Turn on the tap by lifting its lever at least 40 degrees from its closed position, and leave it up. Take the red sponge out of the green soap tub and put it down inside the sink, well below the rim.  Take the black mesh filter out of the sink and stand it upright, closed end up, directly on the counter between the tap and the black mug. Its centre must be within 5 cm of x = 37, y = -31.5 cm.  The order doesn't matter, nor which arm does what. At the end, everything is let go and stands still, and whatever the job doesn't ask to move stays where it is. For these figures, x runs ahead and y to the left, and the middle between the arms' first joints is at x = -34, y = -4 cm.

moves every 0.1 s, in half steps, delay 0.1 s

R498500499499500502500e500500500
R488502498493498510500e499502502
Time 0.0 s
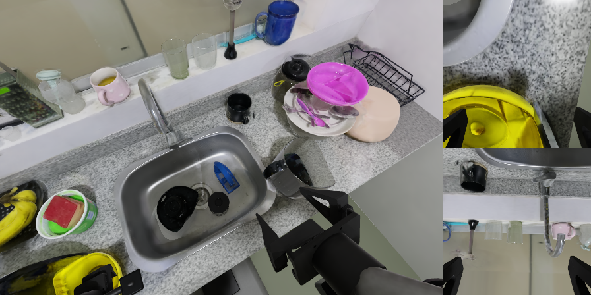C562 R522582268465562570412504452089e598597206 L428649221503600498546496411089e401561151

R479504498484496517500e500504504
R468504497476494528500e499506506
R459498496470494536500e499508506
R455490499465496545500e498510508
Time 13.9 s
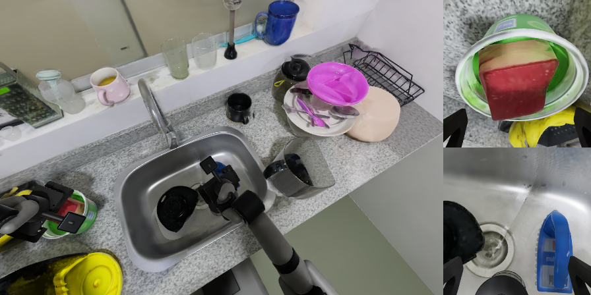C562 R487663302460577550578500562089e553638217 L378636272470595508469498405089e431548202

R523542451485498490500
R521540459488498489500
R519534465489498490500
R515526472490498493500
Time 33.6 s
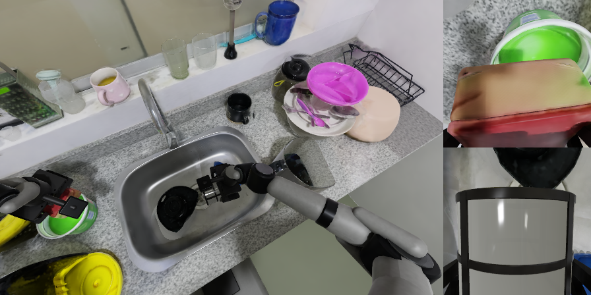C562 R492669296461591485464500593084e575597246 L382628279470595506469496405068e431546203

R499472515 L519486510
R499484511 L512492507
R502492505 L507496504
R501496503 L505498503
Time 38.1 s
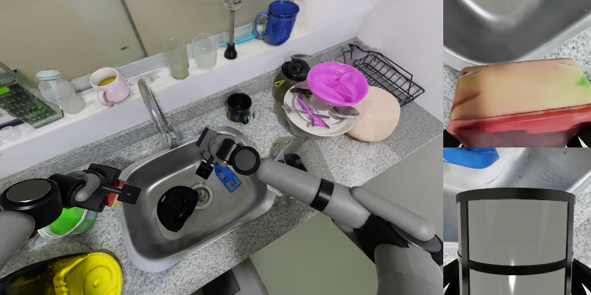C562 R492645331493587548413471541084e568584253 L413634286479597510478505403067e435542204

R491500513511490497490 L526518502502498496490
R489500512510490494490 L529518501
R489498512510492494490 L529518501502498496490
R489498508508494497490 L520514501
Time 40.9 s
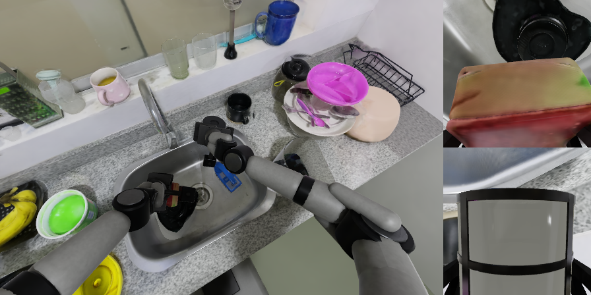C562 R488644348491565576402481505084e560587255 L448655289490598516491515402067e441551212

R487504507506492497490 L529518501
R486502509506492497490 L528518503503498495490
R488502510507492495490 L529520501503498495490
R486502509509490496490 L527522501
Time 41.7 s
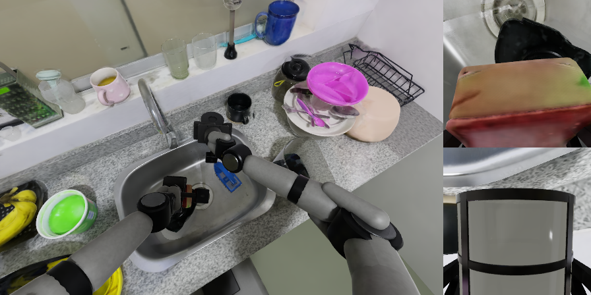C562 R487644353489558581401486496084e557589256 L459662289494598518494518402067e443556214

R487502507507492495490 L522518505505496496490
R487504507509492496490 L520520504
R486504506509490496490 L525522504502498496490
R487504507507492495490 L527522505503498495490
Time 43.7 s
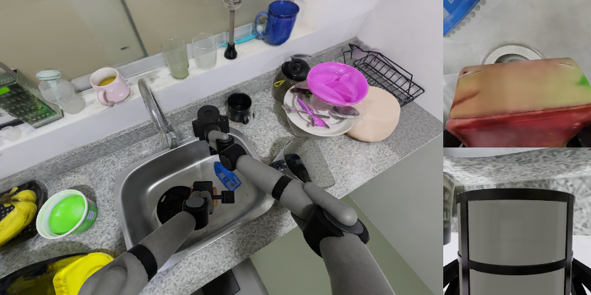C562 R483647363482542589402499480084e547593257 L480682291499598521501521402066e454576220

R484516505 L514530503
R486516504 L514528503
R485514503 L511524501
R485516503 L511522501
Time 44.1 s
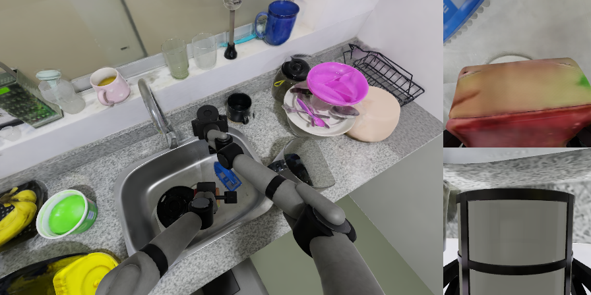C562 R482649365482543589402499480084e543594257 L482687292498598521502522402066e458581220

R485518503 L506522501
R485518503 L504522500
R485516503 L504520500
R484514501e465492502 L504518500
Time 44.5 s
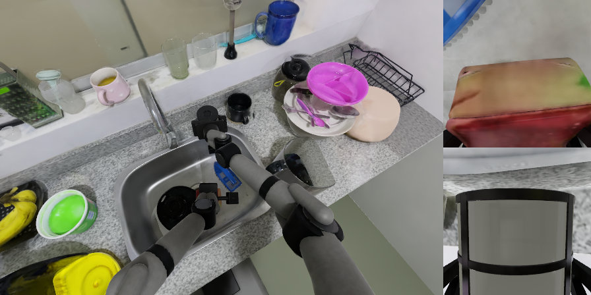C562 R482652366482543589402499480084e538595257 L483690293498598522502522402066e460584220

R484512501e465488502 L504516500
R483506502 L503516499
R483500502 L502514501
R485502499 L500514500
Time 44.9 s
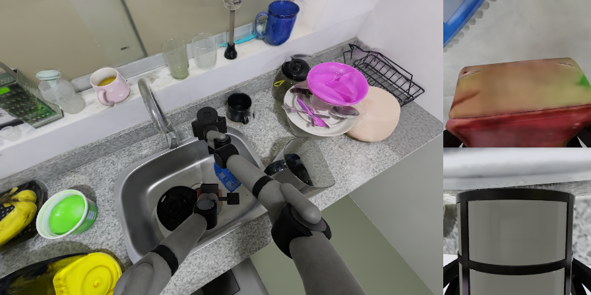C562 R481655367482543588402499480084e532594258 L484693293498598522502522402066e462587220

R490506497 L500512500
R490506497e479490500 L500512500
R490506497e475488500 L502512501
R488504496 L502514501
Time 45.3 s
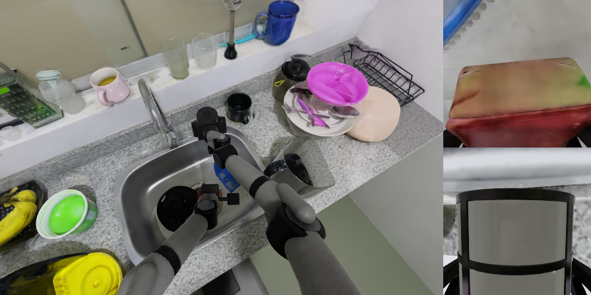C562 R482656368482543589402500480084e530593258 L484695293498598522502522402066e463589220

R486500497 L502514501
R486504497 L501512498e495512497
R490506497 L501512498e495512497
R489508494 L501514498
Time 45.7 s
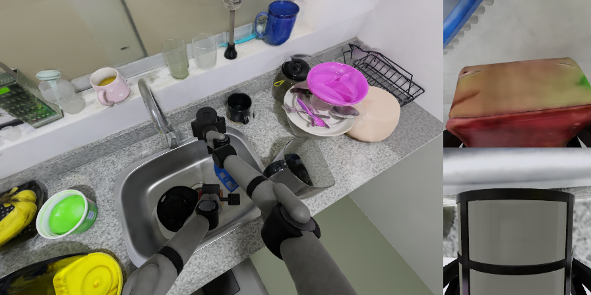C562 R481656368482543589402499480084e528593258 L486696293498597522500522403066e464590219

R489508494e476494499 L496514498
R491506495e478492500 L496508500
R491504495 L504502500
R489504494
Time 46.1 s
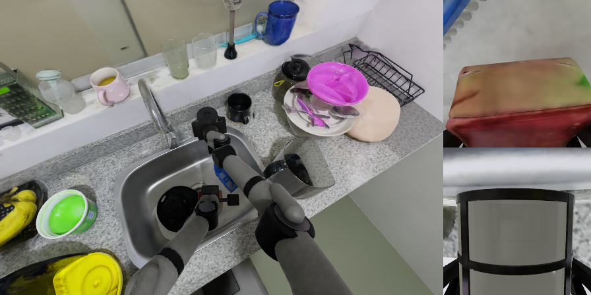C562 R481656368482542589402500480084e525592257 L484698293498598522501522402066e464592219

R488504493
R489506494
R491506495
R493502496
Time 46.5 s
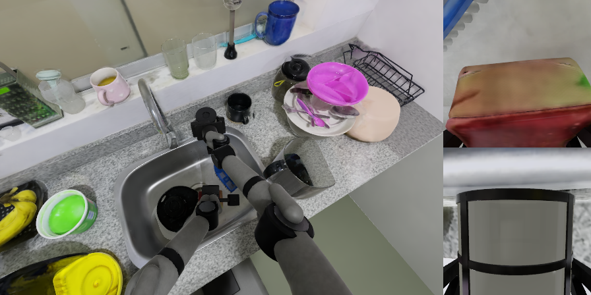C562 R479656368481542589402499479084e525592257 L485698293498598522500522402066e464592219

hold
R504502500
hold
hold
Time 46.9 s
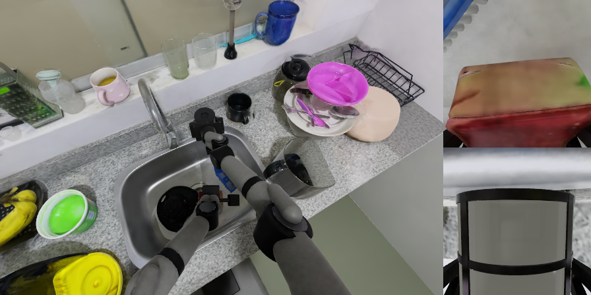C562 R478656367480542589402499478084e524592257 L485698293498598522500522402066e464592219

R503502499500500500514 L500500500501500498524
R500502500500500500506 L500500500501500498524
R500502500500500500506 L503500499501500498521
hold
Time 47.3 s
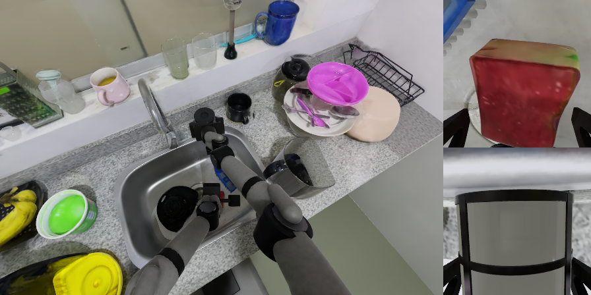C562 R479656367480542589402499479087e524592257 L486698293499598522500522402087e464592219

hold
hold
hold
R502496492 L499488497
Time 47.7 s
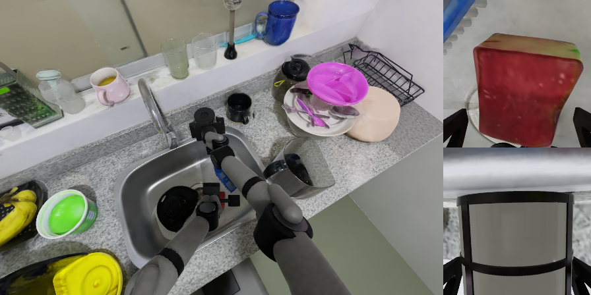C562 R479656368480542589402499479088e525592257 L485698293499597522499522403088e463591219

R503492486 L501476494
R508484489 L496468495
R517476498 L490472497
R516480495 L487474495
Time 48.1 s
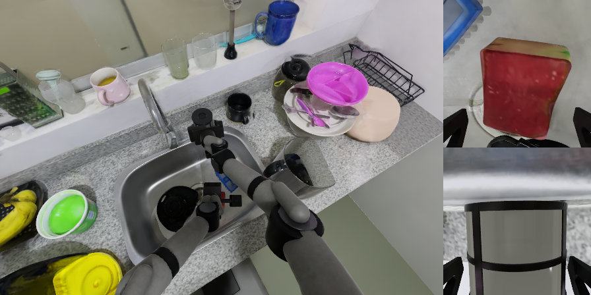C562 R478657364479543588403499477088e530590258 L487694292500597522500522403088e460588219

R511486488 L488474493
R510486485 L488472496
R513482489 L486472497
R513486493 L488478496
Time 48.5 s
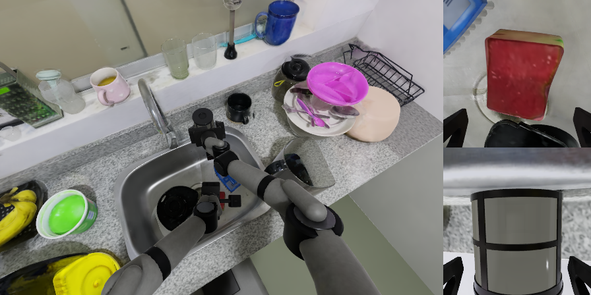C562 R479655360479542588403499477088e537588258 L485688290500597522499522403088e456583220

R512486495 L486480497
R510488489 L480478499
R510486489 L478476500
R514486491 L477474501
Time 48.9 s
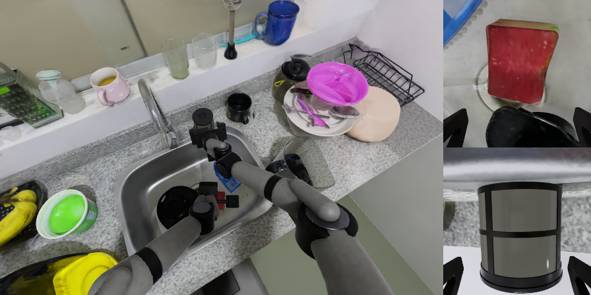C562 R480653358479542588403500477088e541586258 L483684289499598522499522402088e453579220

R515484490 L479474500
R513484489 L479474500
R510488494 L487482500
R512488495 L487482500
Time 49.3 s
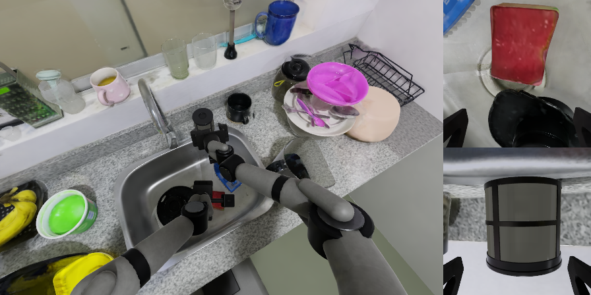C562 R482651355479542588403500477088e546584258 L479680289498597522499522402088e449574219

R512488490 L487480500
R510488489 L481478501
R511488492 L484480501
R511488492 L489482499
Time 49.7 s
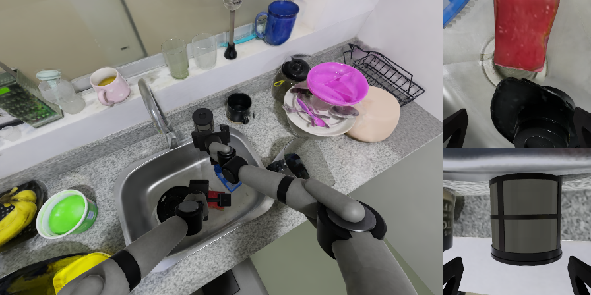C562 R483649353479542588403500477088e549582258 L475676289498597522499522403088e447571218

R511488492 L491482500
R510490494 L491484500
R509490496 L491486500
R507492495 L494488499
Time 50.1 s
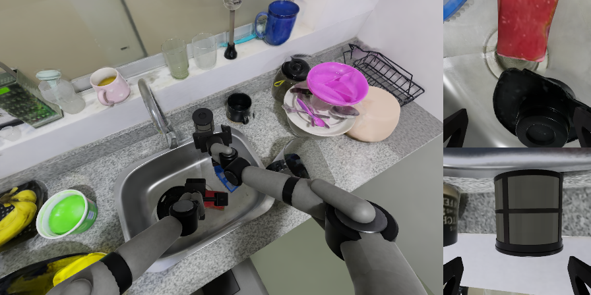C562 R485648351479542588403500477088e551580257 L473673289498597523499523403088e445568218

R506494497 L496492498
R505494498 L498492499
R505494498 L498492499
R505492496 L497490501
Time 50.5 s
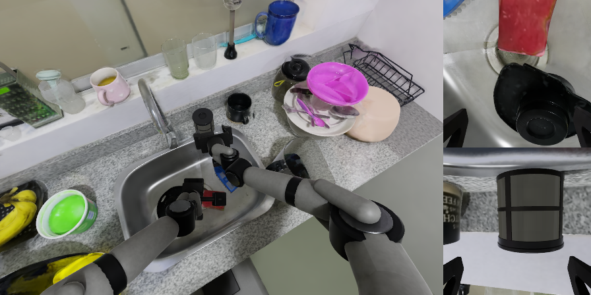C562 R485647350479542588403500477088e552579257 L472671289498597523499523403088e444566217

R505494496 L496490500
R506494497 L496492498
R506494497 L496492498
R506492497 L498492499
